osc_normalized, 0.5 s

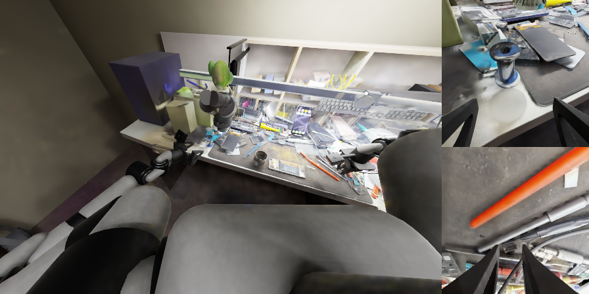R 365 -485 29, 1 -6 -100, 100 2 1, 22. L 465 168 56, 68 -66 -32, -70 -71 0, 73. Base. Camera 63 58 489, 69 -1 -72, 0 -100 2

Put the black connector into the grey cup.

[0.003, -0.018, -0.016, -0.138, -0.012, 0.473, 0.49, 0.000, 0.000, 0.000, 0.000, 0.000, 0.000, -0.65, 0.000, 0.000, 0.000]
